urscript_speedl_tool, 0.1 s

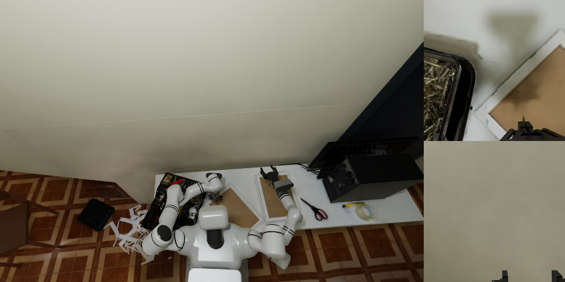R 306 1191 560, -27 26 93, 96 4 27, 62. L -9 1394 427, 1 100 -1, 100 -1 -8, 4. Camera 1490, -2 84 54, 100 3 0

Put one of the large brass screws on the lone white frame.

speedl(in_tool([0.000, 0.000, 0.000, 0.00, 0.00, 0.00]), a=5) # right
rq_move(0) # right
speedl(in_tool([-0.017, 0.036, 0.114, -0.04, 0.08, 0.24]), a=5) # left
rq_move(255) # left
